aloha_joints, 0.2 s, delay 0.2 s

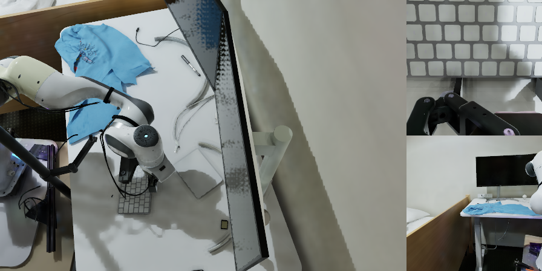R joints -67 43 -41 -84 28 112 -25, 688 -92 2, -6 1 -100, -6 100 1, 88. Camera 897 -507 1156, -3 46 -89, 100 5 -1
[-1.169, 0.742, -0.717, -1.464, 0.497, 1.956, -0.436, 1.00]

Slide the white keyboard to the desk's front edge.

[-1.099, 0.636, -0.741, -1.633, 0.436, 2.007, -0.540, 0.99]
